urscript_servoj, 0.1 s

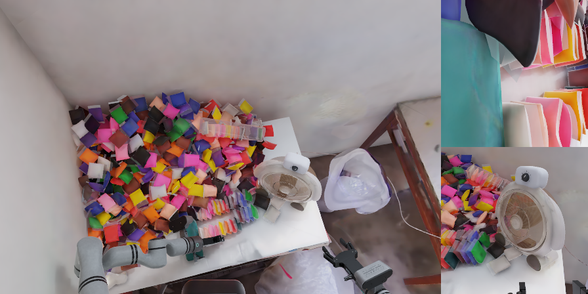R joints -19 102 -23 -99 -90 -106 118, 236 -422 207, 77 30 -56, 37 -93 1, 64. L joints -47 -92 161 89 139 17 -281, 302 -45 17, 23 -67 -71, 10 -71 70, 0. Camera 64 -21 1300, 45 -2 -89, -2 -100 1
servoj([-0.3333, 1.7746, -0.3959, -1.7361, -1.5729, -1.8460, 2.0659]) # right
rq_move(0) # right
servoj([-0.8194, -1.6118, 2.8065, 1.5599, 2.4338, 0.2887, -4.9062]) # left
rq_move(255) # left

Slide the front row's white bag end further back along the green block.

servoj([-0.8777, -1.5934, 2.8456, 1.5164, 2.3617, 0.2262, -4.8996]) # left
